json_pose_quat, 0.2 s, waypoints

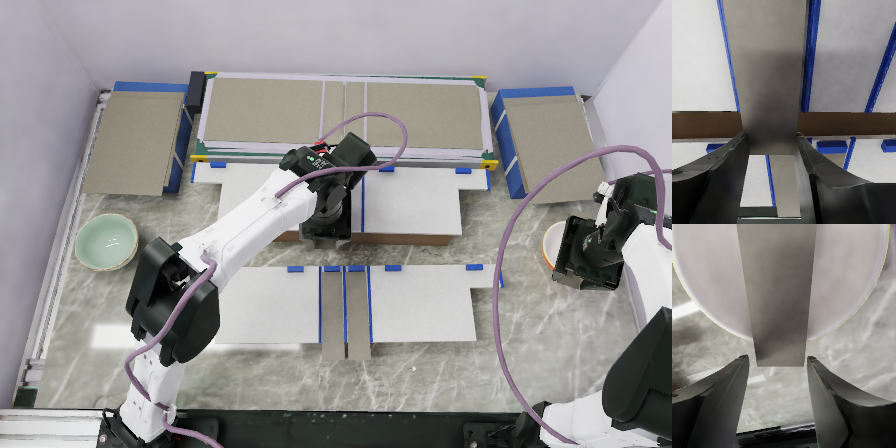R 284 -416 76, 19 -8 -98, -33 -94 1, 49. L 342 32 100, 21 1 -98, -1 -100 -1, 37. Camera 6 6 914, 41 1 -91, 2 -100 0
{"right": {"position": [0.284, -0.416, 0.076], "rotation": [0.022, 0.980, -0.167, 0.103], "gripper": 0.049}, "left": {"position": [0.342, 0.032, 0.100], "rotation": [0.003, -0.994, 0.007, -0.105], "gripper": 0.037}}

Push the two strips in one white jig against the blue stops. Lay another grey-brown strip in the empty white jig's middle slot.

{"right": {"position": [0.290, -0.420, 0.072], "rotation": [0.028, 0.980, -0.167, 0.109], "gripper": 0.050}, "left": {"position": [0.344, 0.030, 0.104], "rotation": [0.001, -0.995, 0.007, -0.103], "gripper": 0.030}}
